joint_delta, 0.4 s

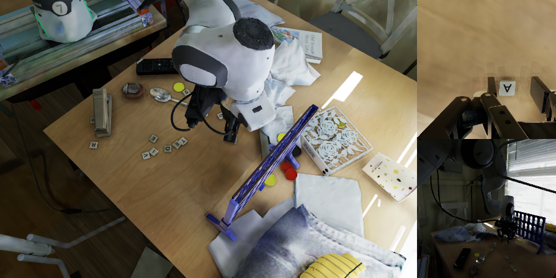R joints -6 43 25 -105 -29 141 -4, 600 195 31, -2 -1 -100, -65 76 1, 42. Camera 844 -68 676, -37 28 -89, 58 81 2

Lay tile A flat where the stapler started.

R511532490526488519506501
